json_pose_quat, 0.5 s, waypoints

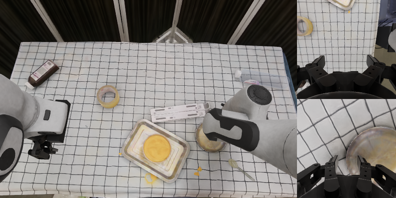R 466 -306 30, 0 0 -100, -90 44 0, 40. L 328 260 302, -2 0 -100, -100 -3 2, 85. Camera 241 0 858, 36 1 -93, 6 -100 1
{"right": {"position": [0.466, -0.306, 0.030], "rotation": [0.000, 0.527, -0.850, 0.000], "gripper": 0.040}, "left": {"position": [0.328, 0.260, 0.302], "rotation": [0.006, 0.719, -0.695, -0.009], "gripper": 0.085}}

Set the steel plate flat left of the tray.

{"right": {"position": [0.467, -0.306, 0.015], "rotation": [-0.001, 0.526, -0.850, -0.003]}}
